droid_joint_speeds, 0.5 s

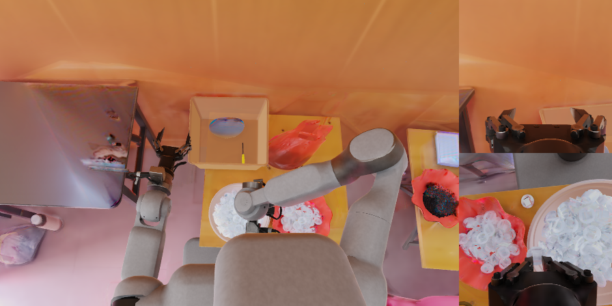R joints 27 68 -97 119 -19 -19 -71, 275 -106 141, 9 -23 -97, 11 97 -22, 14. L joints 76 -73 -27 -116 -17 23 -2, 539 207 279, 96 -15 -26, -15 -99 1, 88. Camera 80 26 1328, 34 0 -94, -1 -100 0

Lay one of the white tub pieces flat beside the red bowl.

[0.40, -0.64, -0.12, 0.10, 0.05, 0.74, 0.13, 1.00, 0.00, 0.00, 0.00, 0.00, 0.00, 0.00, 0.00, 0.00]
